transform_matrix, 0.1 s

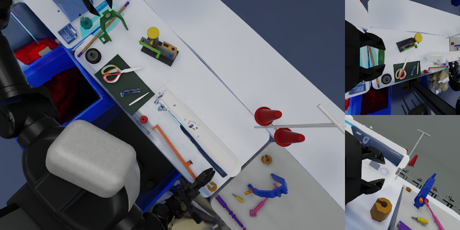R 259 -354 80, 100 -3 0, -1 -50 -86, 55. L 415 492 234, -7 -46 -88, -99 14 0, 53. Camera 263 -78 1104, 5 5 -100, 71 -70 0
right matrix: -0.032 -0.013 0.999 0.259 -0.864 -0.503 -0.034 -0.354 0.503 -0.864 0.005 0.080; gripper: 0.055
left matrix: -0.124 -0.990 -0.067 0.415 -0.875 0.141 -0.463 0.492 0.468 0.001 -0.884 0.234; gripper: 0.053

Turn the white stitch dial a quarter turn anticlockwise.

right matrix: -0.031 -0.011 0.999 0.263 -0.863 -0.504 -0.032 -0.354 0.504 -0.864 0.006 0.080; gripper: 0.054
left matrix: -0.125 -0.990 -0.069 0.415 -0.874 0.142 -0.464 0.492 0.469 0.002 -0.883 0.234; gripper: 0.052
